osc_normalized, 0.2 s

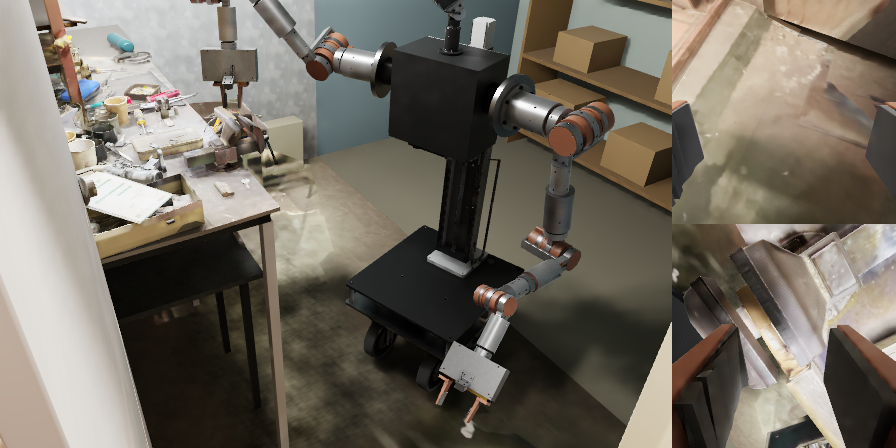R 597 -358 165, 13 11 -99, 64 -77 0, 33. L 657 459 -386, 73 1 -68, 1 -100 0, 72. Base. Head -40 35. Camera 1558 869 788, -62 -55 -56, -66 75 0

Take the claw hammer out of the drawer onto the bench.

[-0.169, -0.285, -0.008, 0.001, -0.001, -0.149, -0.05, 0.000, 0.000, 0.000, 0.000, 0.000, 0.000, -0.99, 0.000, 0.000, 0.000, 0.000, 0.000]
